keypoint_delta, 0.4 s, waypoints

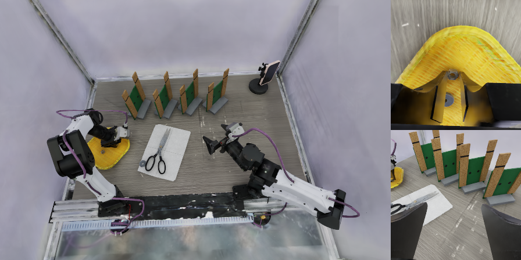R 62 735 371, -60 -1 80, 80 0 60, 87. L -427 953 420, 40 92 5, 10 1 -99, 19. Camera 977, -2 89 46, 100 2 0

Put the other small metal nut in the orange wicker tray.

R500500499500501502501501501 L501500498495500518499501480
